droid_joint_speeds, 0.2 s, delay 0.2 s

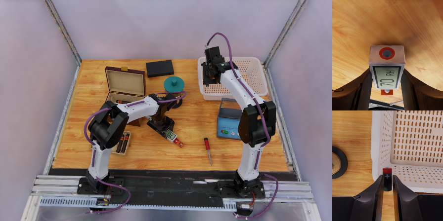R joints 17 113 101 -41 8 10, 480 -175 164, 62 5 -79, 8 -100 0, 13. L joints -41 117 80 -51 3 -93, 260 20 21, -1 -6 -100, 78 -62 3, 40. Camera -167 0 976, 50 3 -86, 2 -100 -2

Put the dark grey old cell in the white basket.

[-0.09, 0.07, -0.20, 0.31, -0.02, -0.05, 1.00, 0.00, 0.00, 0.00, 0.00, 0.00, 0.00, 1.00]
